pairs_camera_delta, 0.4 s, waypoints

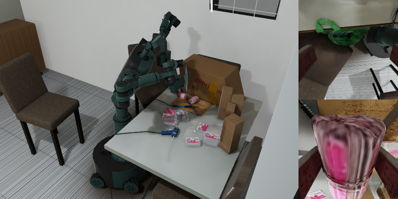R 248 -40 2116, 30 77 56, 61 -61 51, 47. L 122 -256 2237, 2 84 55, -60 44 -66, 78. Base. Head -8 63. Camera 1271, 0 -83 -56

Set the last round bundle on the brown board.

R: position x=-2 y=+9 z=+56 rotation rx=-0.3 ry=-3.4 rz=-2.4 grip=-12 | L: position x=+0 y=+0 z=+0 rotation rx=+0.1 ry=+0.0 rz=+0.0 grip=+1 | head pan=+0.1 tilt=+0.0
